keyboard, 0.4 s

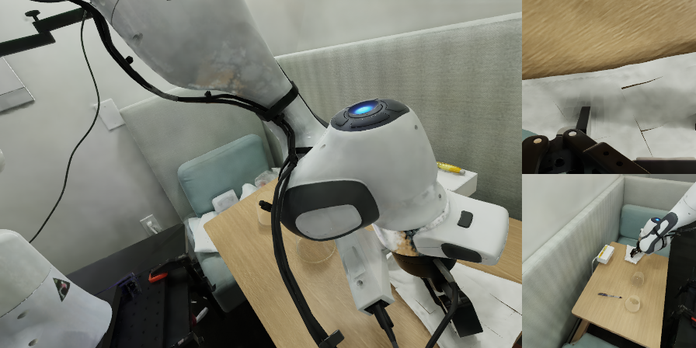R 143 440 243, 20 98 -2, 1 1 100, 88. Camera 447, -17 47 86, 94 34 0

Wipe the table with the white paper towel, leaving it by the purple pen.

> a2 s22 e1
